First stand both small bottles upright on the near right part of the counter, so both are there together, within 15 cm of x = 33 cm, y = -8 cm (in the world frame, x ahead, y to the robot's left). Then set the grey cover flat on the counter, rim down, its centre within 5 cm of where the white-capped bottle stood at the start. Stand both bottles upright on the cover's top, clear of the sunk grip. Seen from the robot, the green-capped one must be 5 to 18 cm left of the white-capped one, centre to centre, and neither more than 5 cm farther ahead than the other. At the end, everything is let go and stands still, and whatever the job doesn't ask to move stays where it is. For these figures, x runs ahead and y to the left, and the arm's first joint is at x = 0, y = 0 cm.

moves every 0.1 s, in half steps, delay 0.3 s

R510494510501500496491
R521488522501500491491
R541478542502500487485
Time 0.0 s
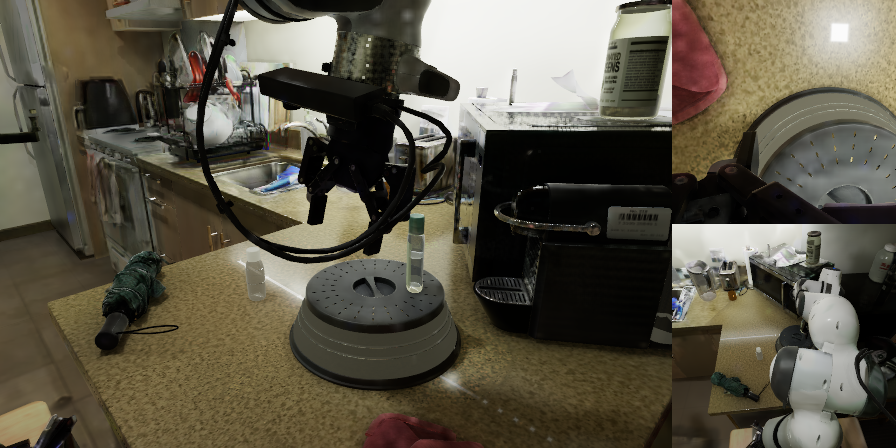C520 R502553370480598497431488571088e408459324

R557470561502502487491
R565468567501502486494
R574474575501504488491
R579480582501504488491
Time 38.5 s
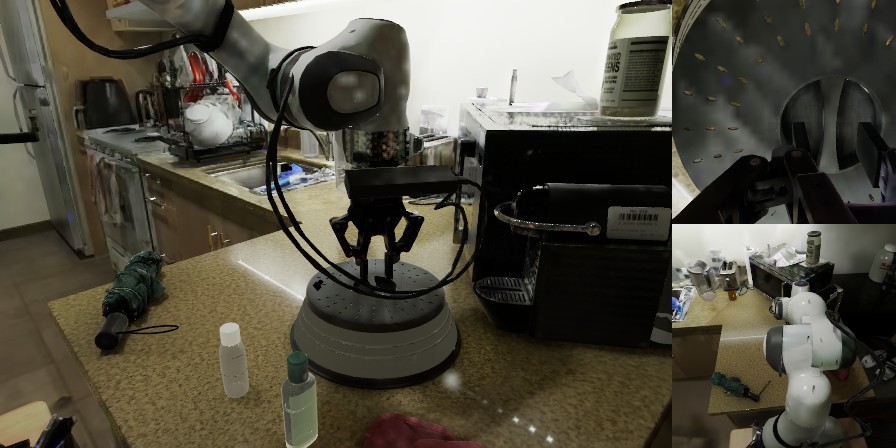C520 R517579403501600500401501484034e425465342

R494498495
R494498495
R495498496
R497496498
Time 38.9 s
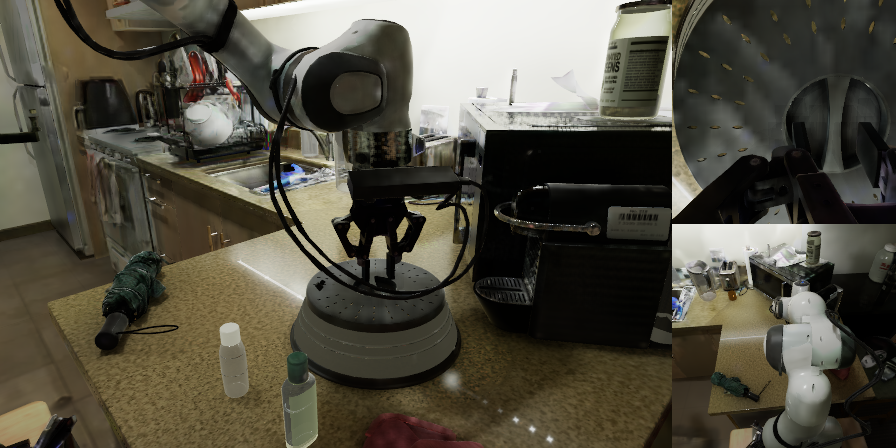C520 R517580403501600500401501483034e426465343

R497496498
R497496498
R498496499
R498496499
R498496499
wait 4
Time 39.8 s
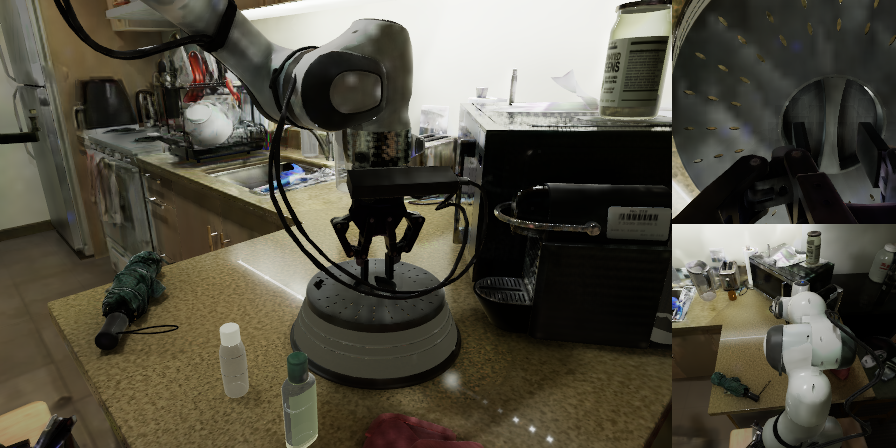C520 R516579403500600499401500483034e426465343

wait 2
R501508498
R504514501
R504518501
R504524501
R506528502
R508532503
R509538504
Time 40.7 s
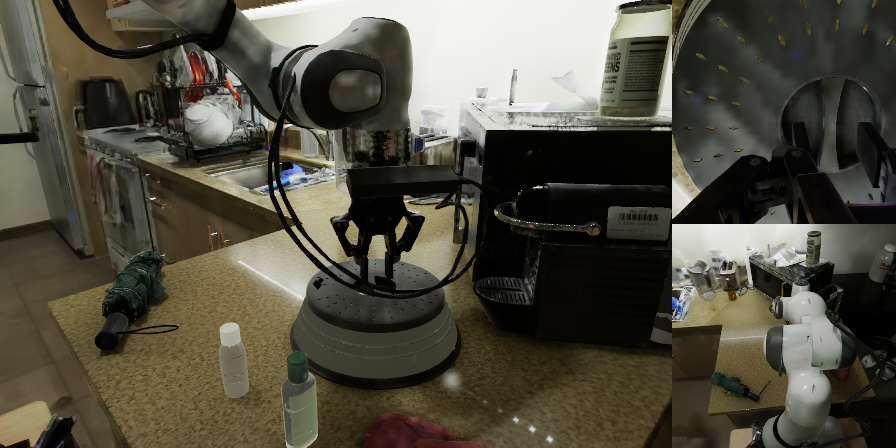C520 R516579403500600499401500483034e425465343

R511542505
R513542507
R513540507
R513534507
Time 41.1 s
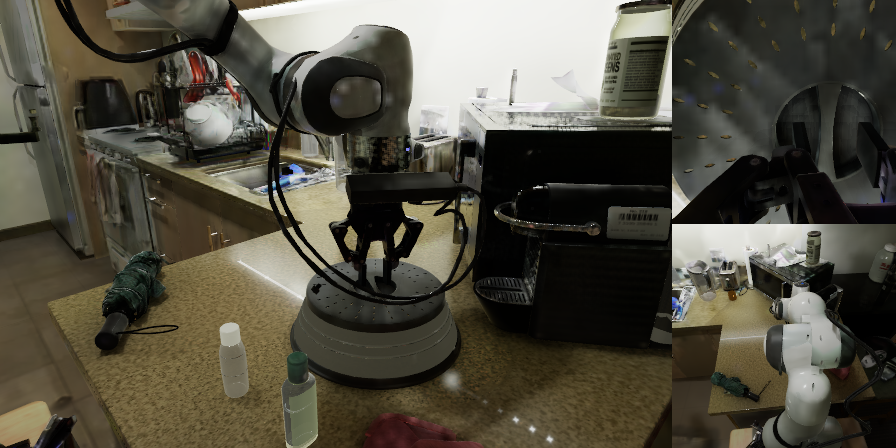C520 R515582402499600498401498484034e426465343

R513528507
R513524507502500497466
R513524507502500497466
R511524505502500497470
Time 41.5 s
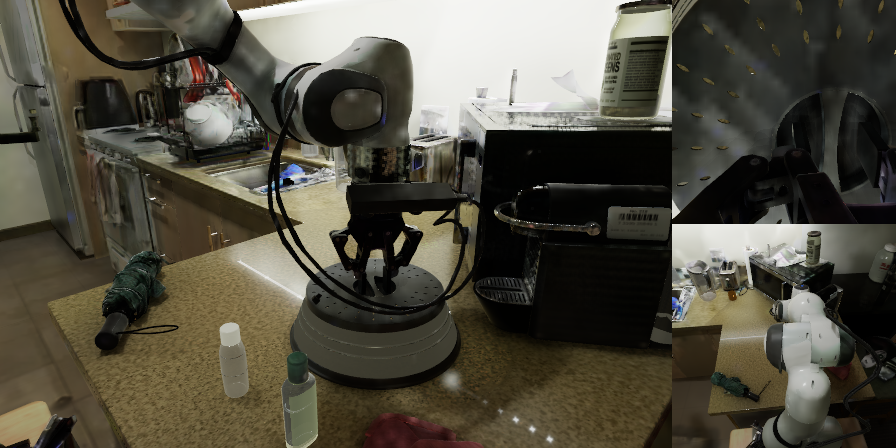C520 R515585402498600498401498484034e427466344

R508524506502500497481
R508524506502500497487
R508524506501500498488
R508524506501500498489
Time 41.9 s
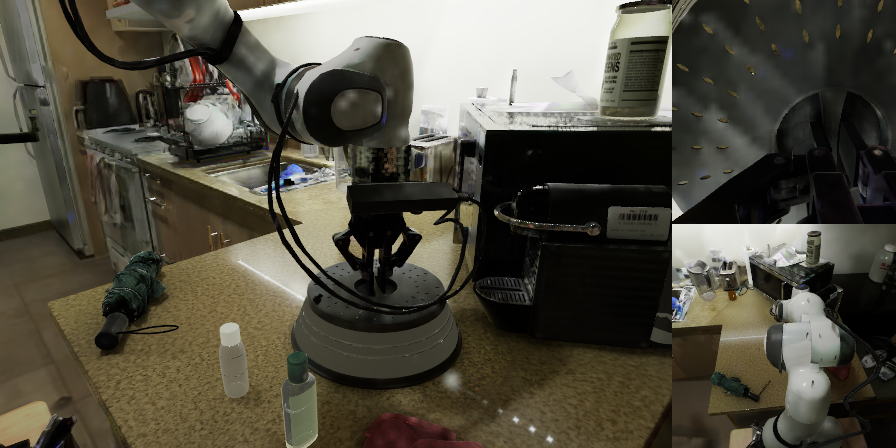C520 R516585402499600498401499484013e427466344

R508524506501500498490
R508524506
R508524506
R508524506
R508524506
R504514505
R501506506
R484484508
R467462511
R440452521
R419444528
R409444531
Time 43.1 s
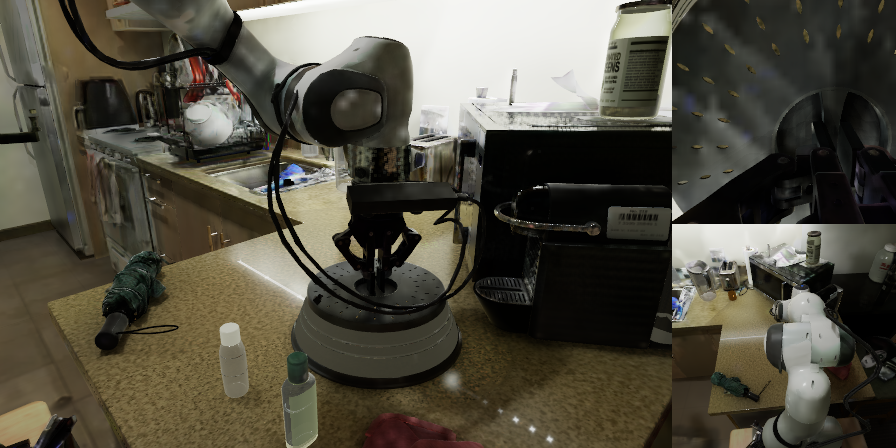C520 R515584403499600499401499483010e426465343

R403454536
R403466539
R405476543
R430482529
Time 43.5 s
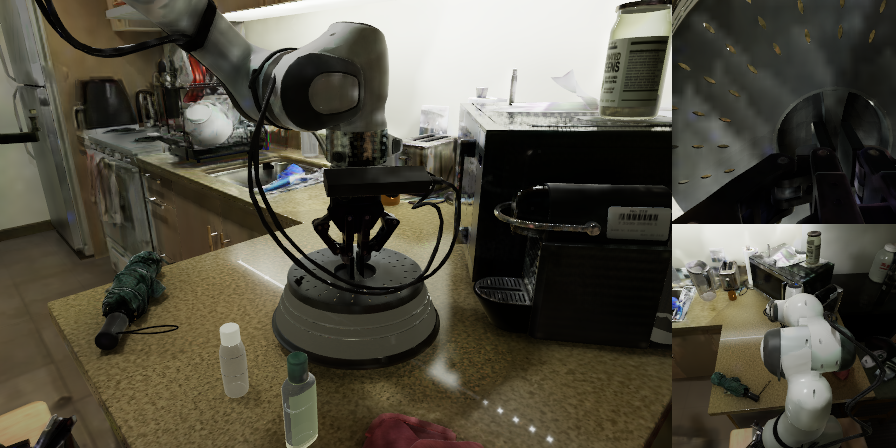C520 R507579408499600499402499482011e422463342

R433486531
R431486534
R422486543
R438486534
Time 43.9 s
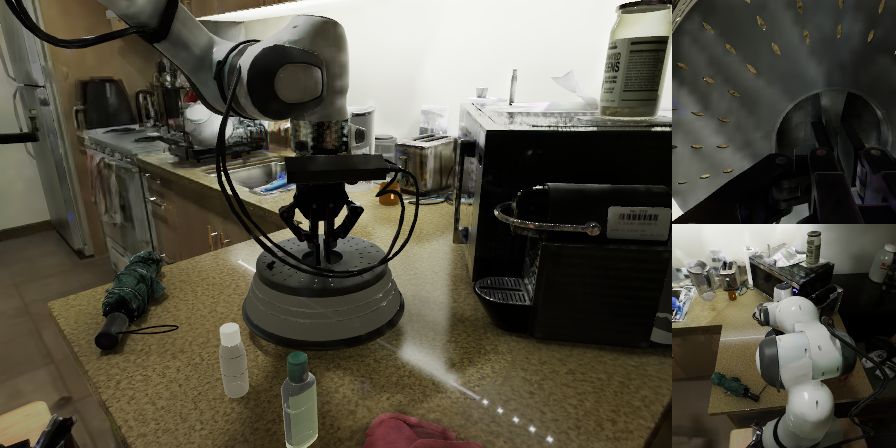C520 R494577414499600499402499482012e416462340

R436486538
R432486540
R424488547
R440488536
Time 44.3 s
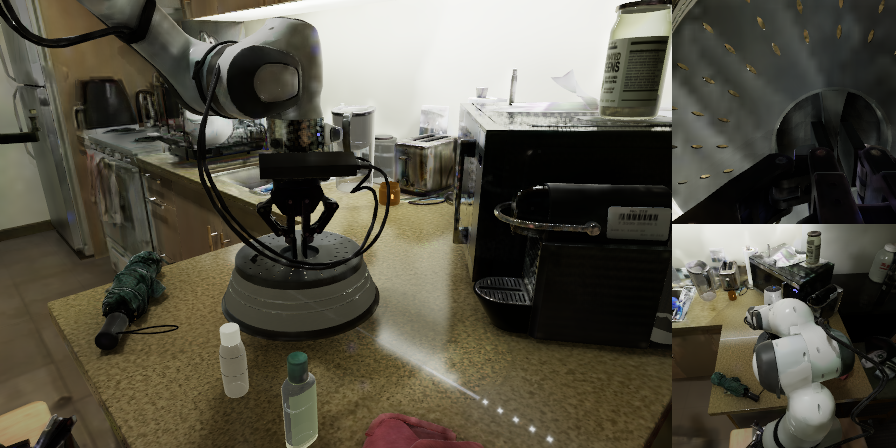C520 R485577420498600499402498482012e414461340

R440496536
R448502531
R449508533502504497490
R459506530502504497490
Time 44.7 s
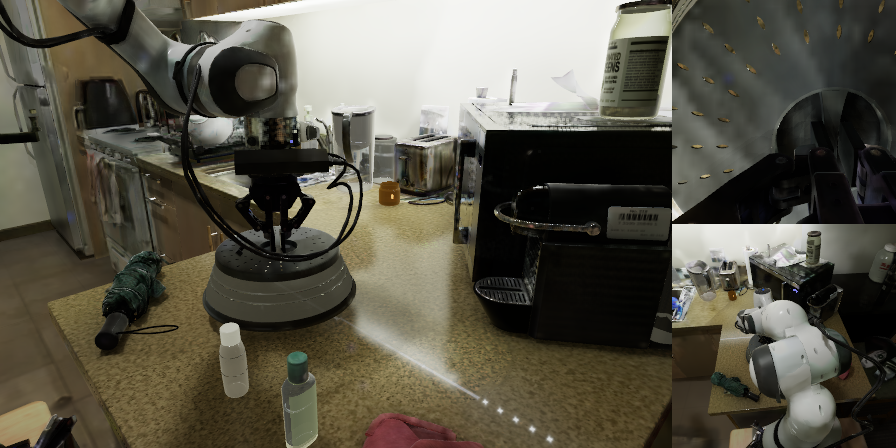C520 R474577427498600498402498482012e412461340

R471514526504504495490
R482518522504504495490
R489522519504506495490
R492522519504504495490
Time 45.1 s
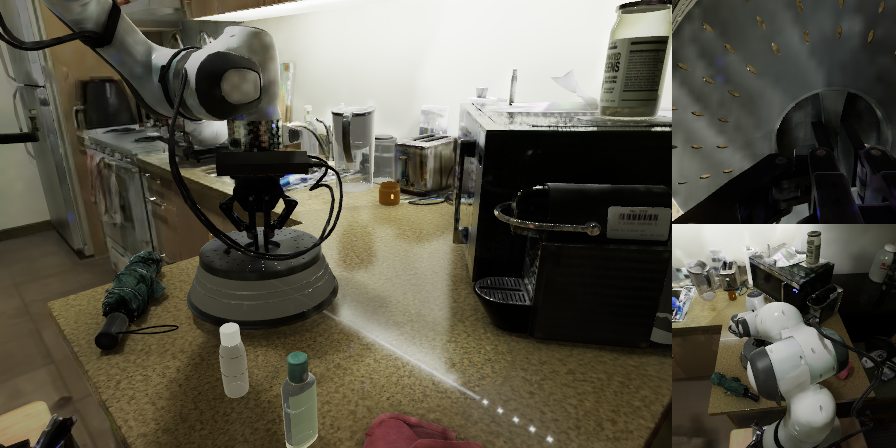C520 R468579430498600498402498481012e411461341

R493520520504504495490
R496516519504504495490
R500514517504504495490
R501516516504504495490
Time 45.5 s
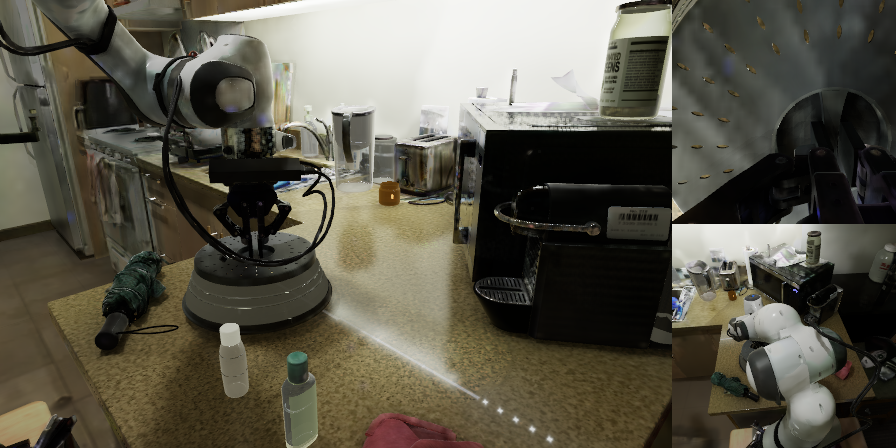C520 R465582431498600498402498482012e411461342

R501516516504504495490
R501512516502504497490
R501508513
R501508513
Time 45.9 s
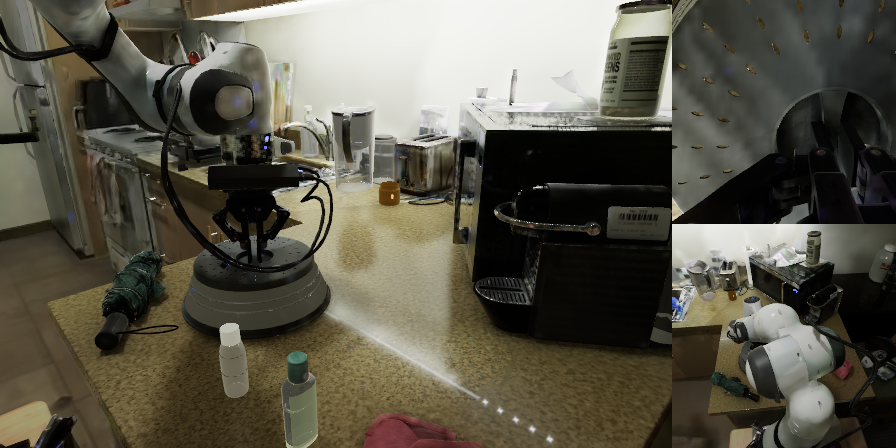C520 R465585432498600498402498482012e411462343

R501508513
R501508513
R501508513
R501508513
R500508510
R504508505
R503508502
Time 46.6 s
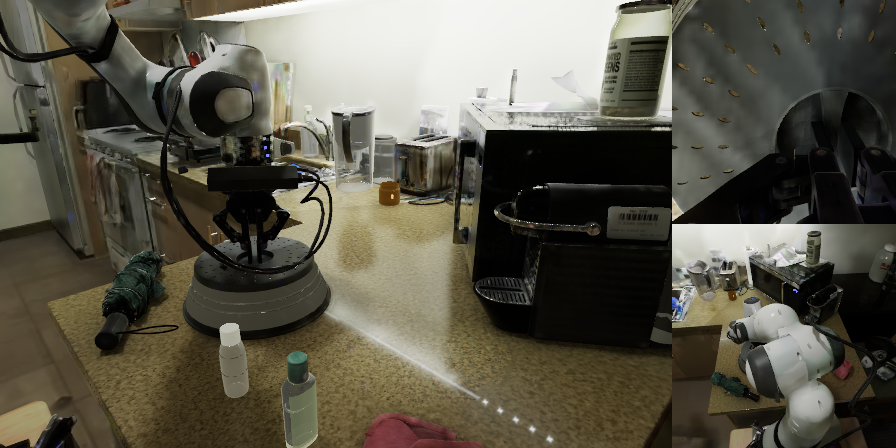C520 R465585432499600499401498483012e412462343

R504508501
R504508501
R507502500498500499515
R507498500498500499515
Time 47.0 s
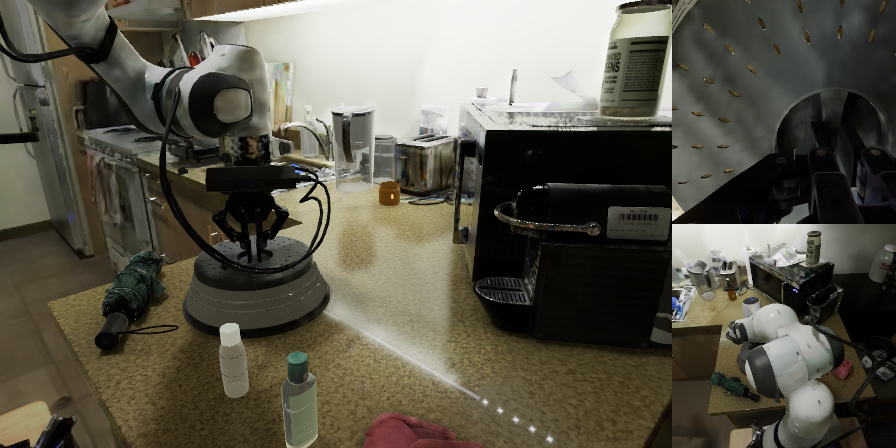C520 R464585433499600500401499484012e412462343

R507496500498498499515
R508494499498498499506
R510478500
R510460500
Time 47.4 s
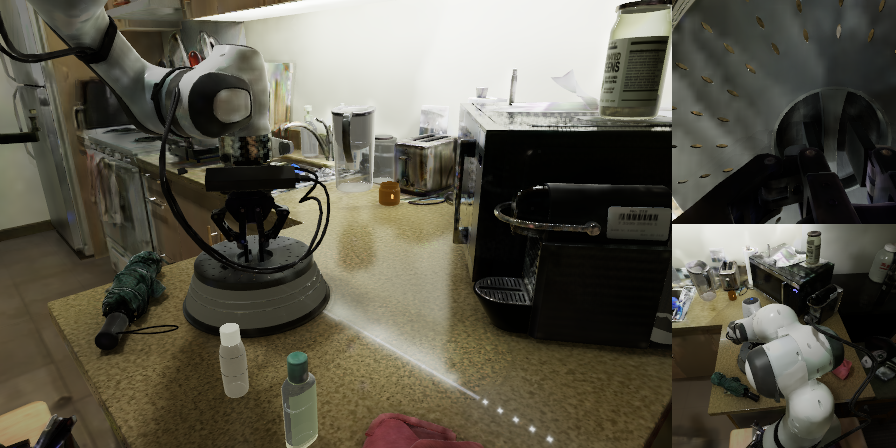C520 R464585433499600500401499484027e412462343

R500500500500500500500
R500500500
R498504496
hold
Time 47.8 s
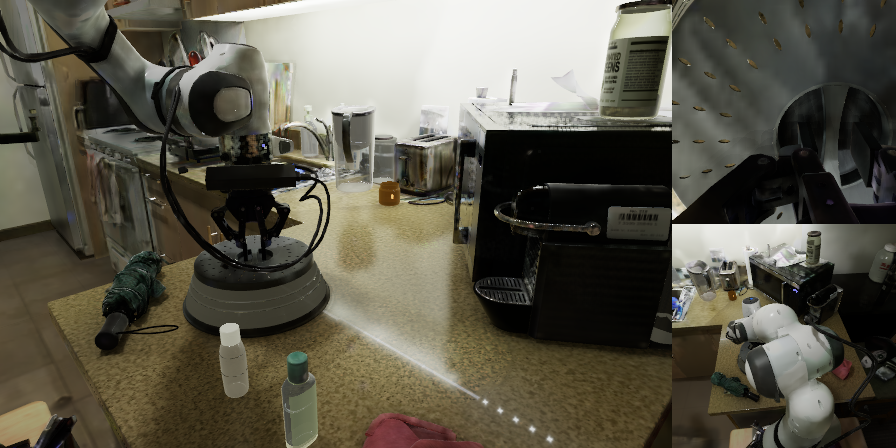C520 R465584434499600500401499484027e412462343

R504494495
R504492491500498497500
R504474491
R504458491
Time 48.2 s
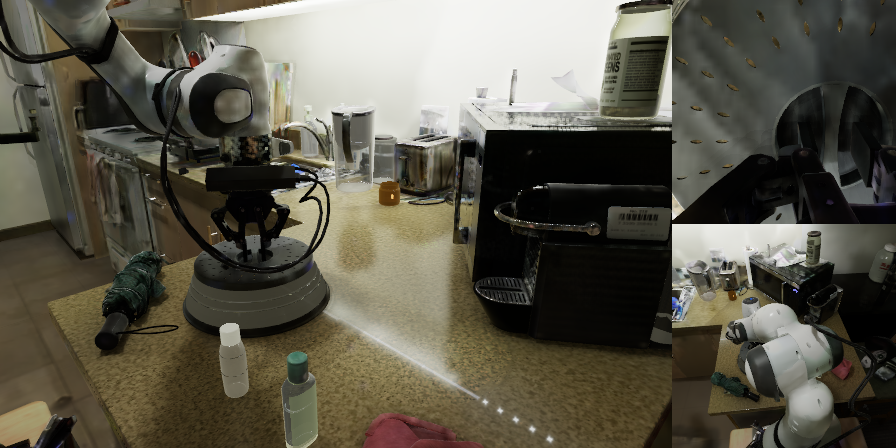C520 R464585434499600500401499484027e412462344

R508418479
R510382465
R517382436
R521396412
R524420394
R517448411498494503500
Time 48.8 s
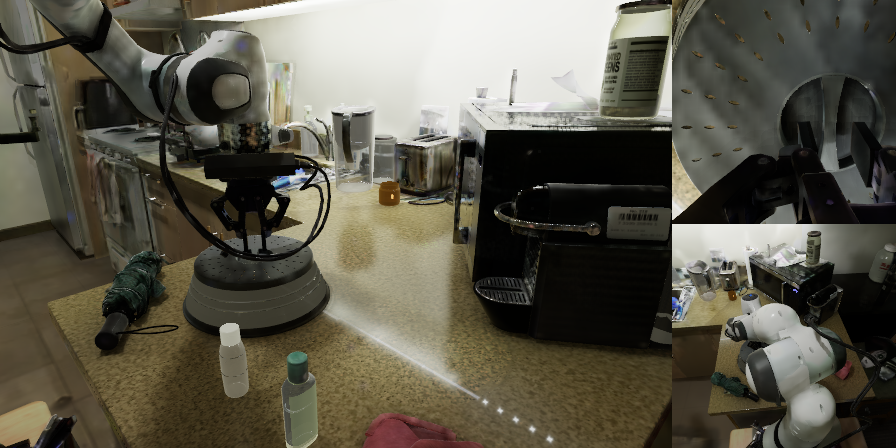C520 R465578434500600501401500485027e409461340

R513468406498494503500
R511480402499494504500
R514486392499494504500
R508486407499494504500
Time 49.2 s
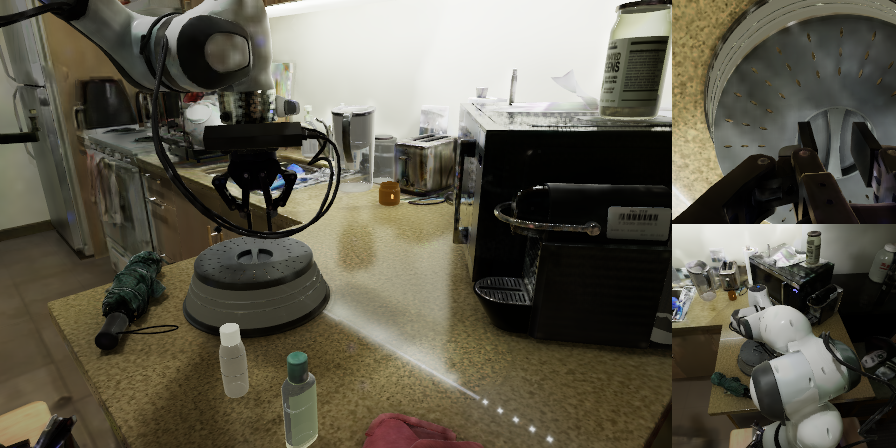C520 R470567423502600501401502486027e403459331

R509484403500494503500
R510482401499492502500
R512482391499492502500
R509482408499492502500
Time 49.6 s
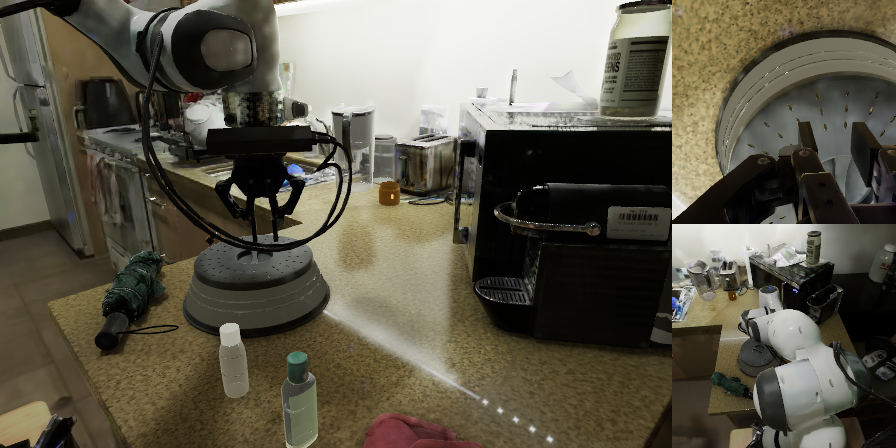C520 R474567413501600500401501486027e401459327

R510484404499494502510
R511484399499494502510
R515486387499492502506
R509486405499492502500
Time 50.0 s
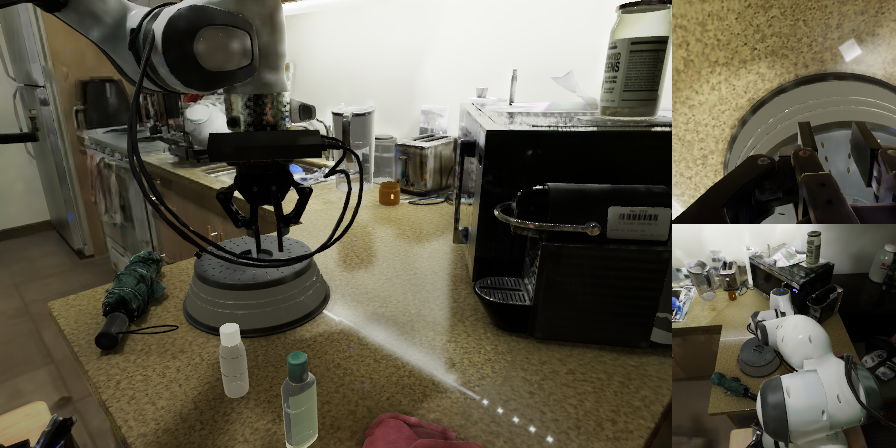C520 R477567402501600501401501486029e397459322

R510484404499492502506
R509484403499492502506
R511486392499492502505
R507486409499492502500
